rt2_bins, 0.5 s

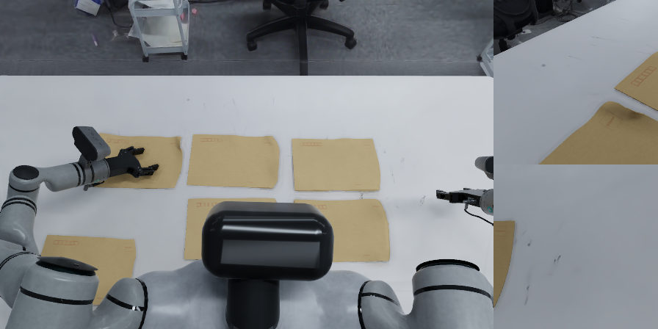R 311 -500 76, 50 5 -86, 9 -100 0, 64. L 425 289 17, 52 -57 -64, -74 -68 0, 63. Camera -49 7 944, 45 1 -89, 1 -100 0

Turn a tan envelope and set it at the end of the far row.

0 128 128 128 128 128 128 0 129 127 145 128 128 128 0
